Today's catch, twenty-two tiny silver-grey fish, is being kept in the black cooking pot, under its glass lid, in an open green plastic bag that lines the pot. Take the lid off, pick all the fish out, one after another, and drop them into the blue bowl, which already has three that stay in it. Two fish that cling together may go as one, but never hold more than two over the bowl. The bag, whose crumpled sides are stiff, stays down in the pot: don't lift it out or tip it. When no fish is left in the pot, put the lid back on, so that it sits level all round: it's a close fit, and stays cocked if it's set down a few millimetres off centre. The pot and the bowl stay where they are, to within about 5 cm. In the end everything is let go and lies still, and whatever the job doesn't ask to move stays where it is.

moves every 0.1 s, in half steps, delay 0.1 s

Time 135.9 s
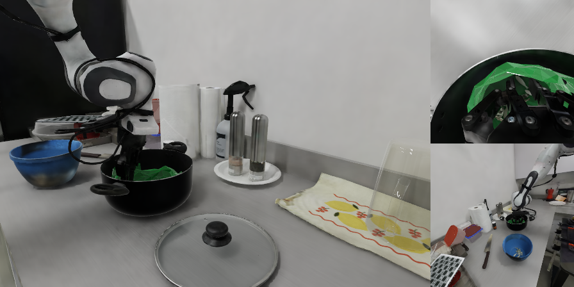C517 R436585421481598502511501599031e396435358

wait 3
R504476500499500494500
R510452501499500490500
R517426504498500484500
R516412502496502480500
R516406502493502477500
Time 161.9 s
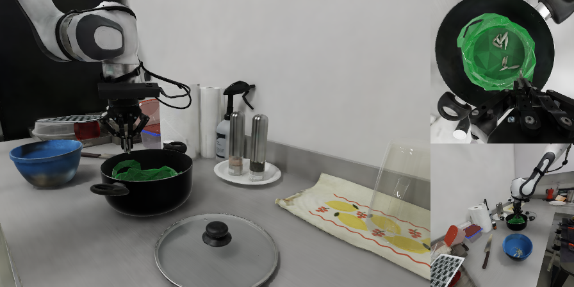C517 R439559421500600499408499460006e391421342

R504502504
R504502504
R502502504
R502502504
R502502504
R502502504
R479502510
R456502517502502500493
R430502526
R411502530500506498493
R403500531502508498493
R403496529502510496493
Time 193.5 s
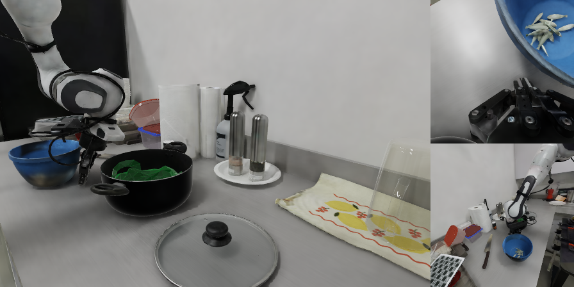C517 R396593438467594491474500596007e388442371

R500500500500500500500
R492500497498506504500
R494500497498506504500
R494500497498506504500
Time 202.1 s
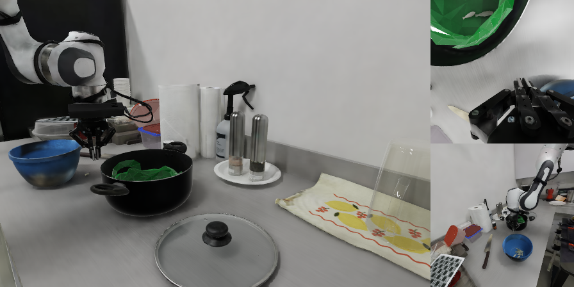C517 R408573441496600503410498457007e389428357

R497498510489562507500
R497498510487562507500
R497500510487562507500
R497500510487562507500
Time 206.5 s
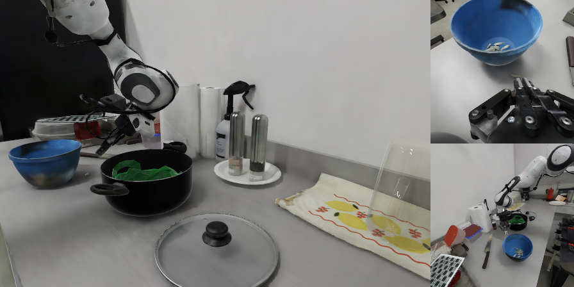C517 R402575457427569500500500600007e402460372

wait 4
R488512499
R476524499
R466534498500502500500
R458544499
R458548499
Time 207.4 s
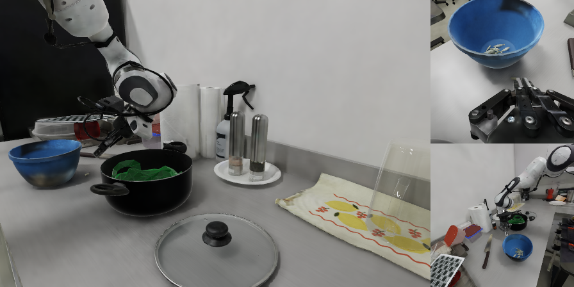C517 R398577457426567499500501600007e402461372

R458548499500504496500
R458546499502504496500
R458544499501504494500
R459544496501504494500
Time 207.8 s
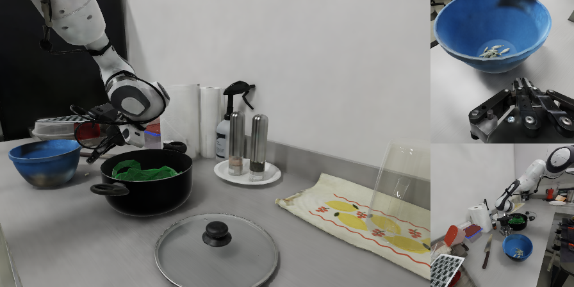C517 R393583457426567500501501600007e401462373

R459544494501502494500
R471534493
R483524494
R493516495
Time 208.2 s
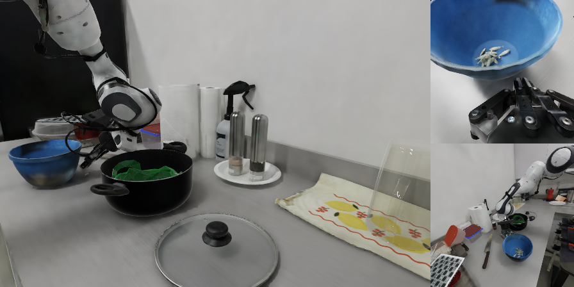C517 R387588457426568500502502600007e400462374

R500510496
R500510496
R500510496
R495512494
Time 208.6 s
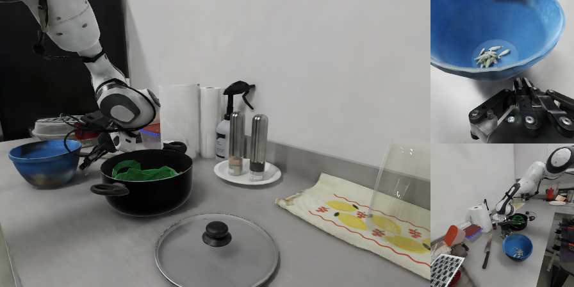C517 R387589458427568501503501600007e400463375

R491512493
R493510493
R495510494
R500508496
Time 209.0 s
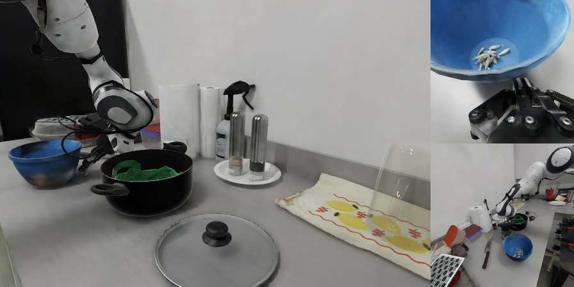C517 R385590457428569501504502600007e399463375

R502508496
R510508497
R516508496
R524508495
R532508495
R538508496502498496500
R544508495503498492500
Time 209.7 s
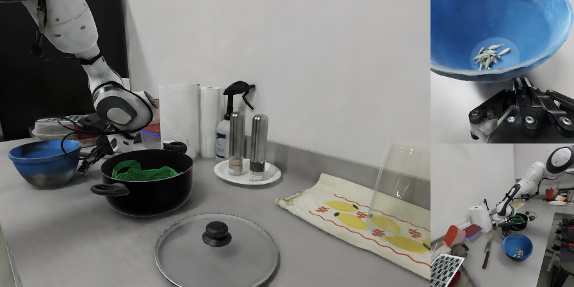C517 R386591457428569502504502600007e399463375

R546508495503498488500
R546508493502498484500
R545506491500496482500
R547506487500494480500
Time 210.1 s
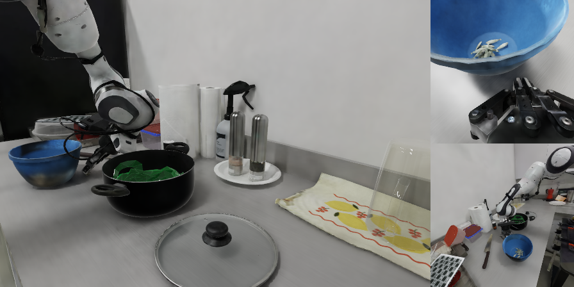C517 R390591459430572504506500600007e399462375

R544506483498494478500
R544508481497494476500
R542508481495494474500
R540508482495494474500
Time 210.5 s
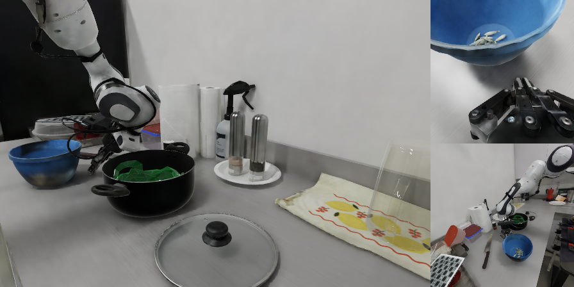C517 R395591459436577504505499600007e398461375

R534504482495496476500
R534500482493496477500
R534500482493496477500
R534500482493496477500
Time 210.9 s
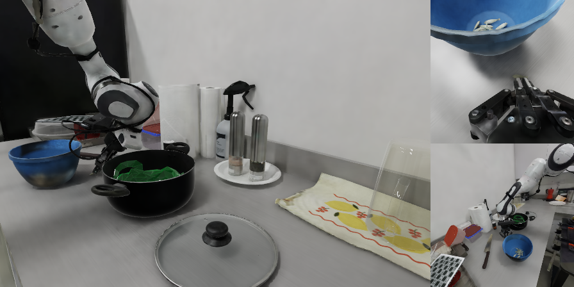C517 R398592458443582504504498600007e397459375

R526500483494496481500
R520500484495498487500
R516484484498488478500
R515468486502478466500
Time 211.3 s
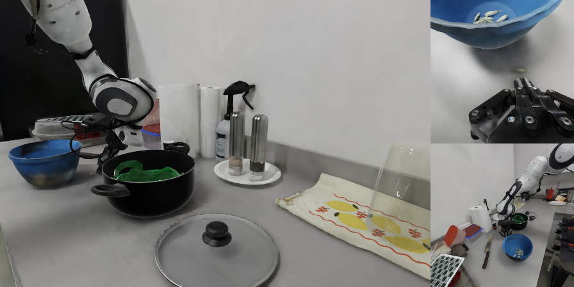C517 R401592458447585504504498600007e394456376

R515454488505468455500
R509438489509464453500
R507440487508458459519
R508446481506454467519
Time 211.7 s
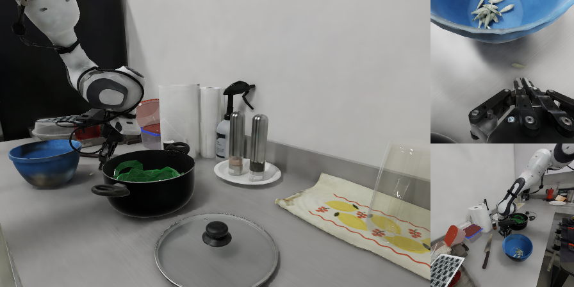C517 R402588460463593502491494599008e390450376

R512458477505448475515
R516468478506444481505
R518474480504442483500
R516476484504440485500
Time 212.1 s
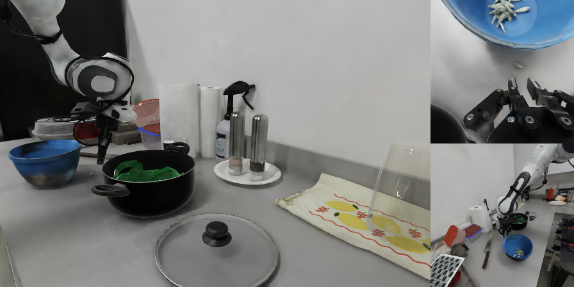C517 R403583459474597498465492593026e385444375

R515476486504438485500
R511474489504438485500
R509472489504438485500
R507470491504438485500
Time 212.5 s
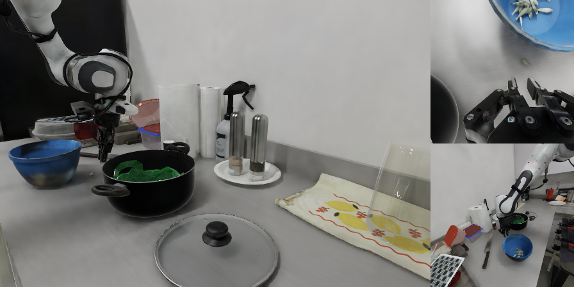C517 R405581458481598495440492580026e384442374

R507470491504438485500
R507470493506438485500
R507470493506438485500
R507470493507438487500
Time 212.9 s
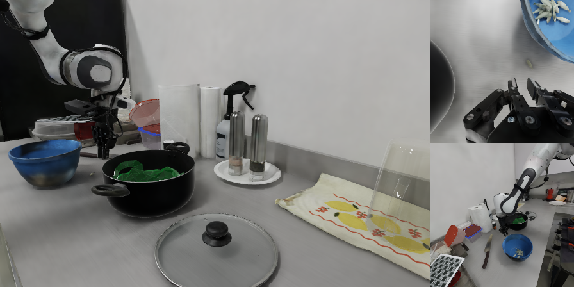C517 R405578458488599494420494560026e383440373

R507470491505438487500
R507470493504438485500
R507474493503454490500
R505480493503470492500
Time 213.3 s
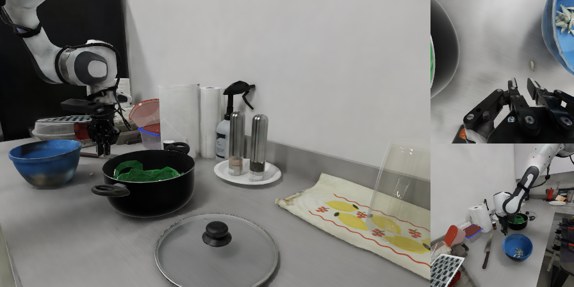C517 R406576458494600494408497539026e382438372

R505484493502482496500
R505488493500488496500
R505488493500490496500
R506488495500492496500
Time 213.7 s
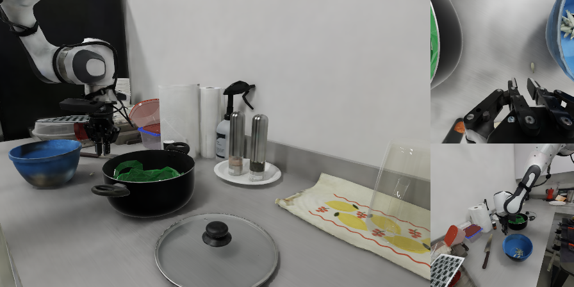C517 R406575458496600494405498531026e381437371

R506488495500494498500
R504490498
R502494498
hold
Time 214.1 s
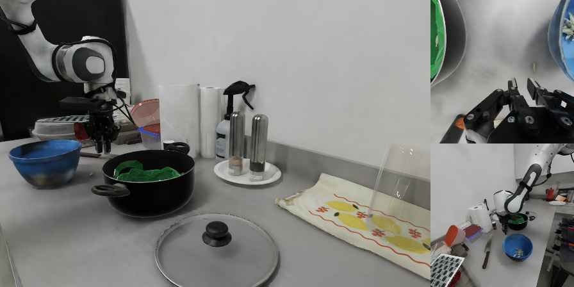C517 R407574458498600495404499529026e381436371

hold
hold
hold
hold
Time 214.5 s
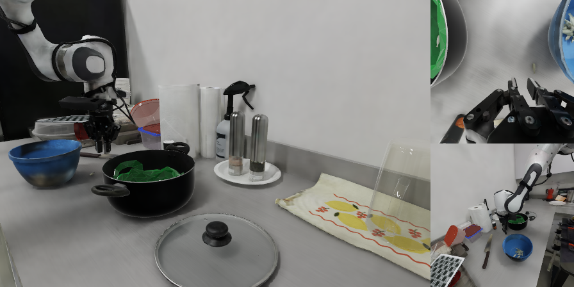C517 R407573457498600495404499529026e381436371

hold
R485504508488500503494
R471504515477500507494
R463504526471500507500
R464508540471502507500
R467516544475504507500
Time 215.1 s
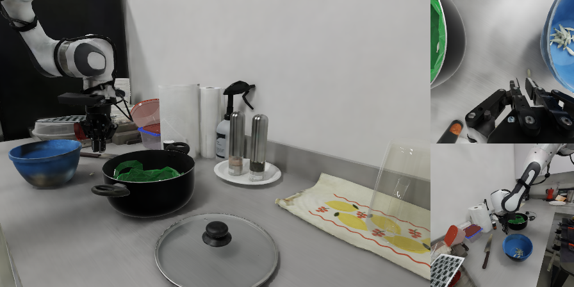C517 R403572456495599484404499527019e381438372

R476522539480506504500
R480524536484506504500
R481522532486508504500
R481518530485508506500
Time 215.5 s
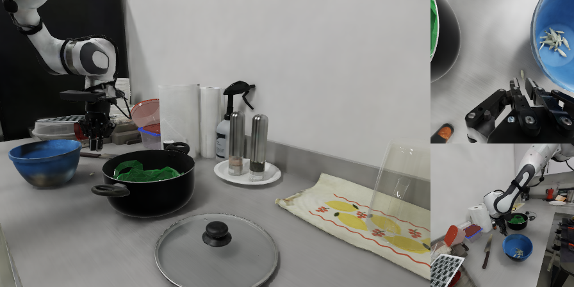C517 R399573459493596474403500526019e380444377

R479514530485508506500
R475514533485506506500
R475516531488506503500
R479516528492506503500
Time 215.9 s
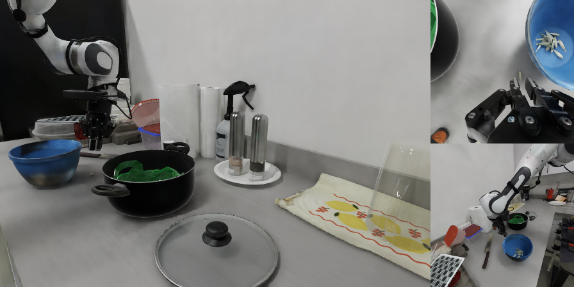C517 R398572460491594467403500526019e380449380

R483516524496508502500
R488514519498508500500
R490512517498508500500
R490512515498506500500
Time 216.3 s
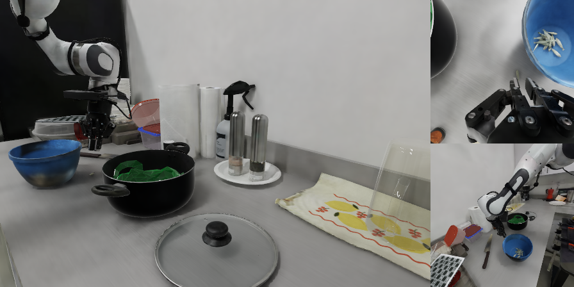C517 R397573461490593466404500527019e379452382

R489512513
R495510509
R500506504
R504502502
